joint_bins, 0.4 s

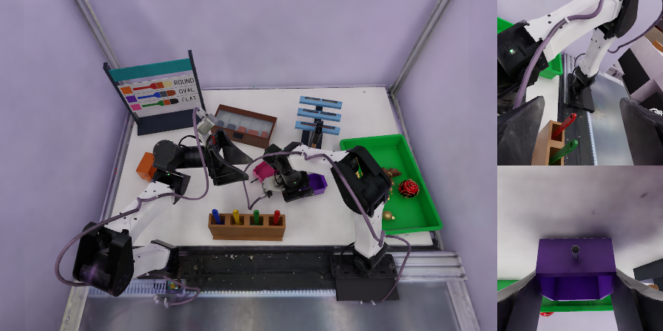R joints 41 114 73 -56 15 -60, 276 -155 28, 5 -26 -96, 98 22 0, 66. L joints -21 69 38 54 70 -55, 198 52 327, -2 -99 13, -83 9 55, 84. Camera -157 29 973, 48 2 -88, 0 -100 -3

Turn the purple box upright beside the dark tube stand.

128 128 128 127 129 128 255 144 111 127 72 131 164 209
